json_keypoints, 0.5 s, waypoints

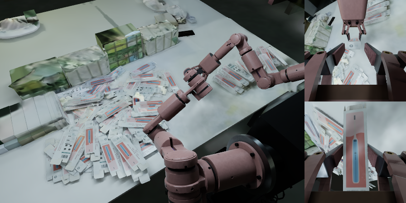R 534 -80 129, 26 45 -86, -90 -22 -39, 48. L 460 -9 240, 46 -56 -69, -88 -23 -41, 49. Camera -84 573 962, 55 -33 -77, -51 -86 0
{"right": {"points": [502.7, -134.2, 231.9, 564.6, -73.1, 142.5, 503.6, -87.9, 116.1]}, "left": {"points": [404.8, 58.7, 322.8, 429.8, -16.4, 226.2, 490.9, -0.8, 254.7]}}

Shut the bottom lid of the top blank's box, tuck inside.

{"right": {"points": [502.3, -136.6, 232.0, 560.1, -78.0, 140.1, 509.4, -90.8, 117.7]}, "left": {"points": [399.6, 60.8, 333.0, 424.9, -13.2, 235.6, 486.4, 3.1, 264.2]}}
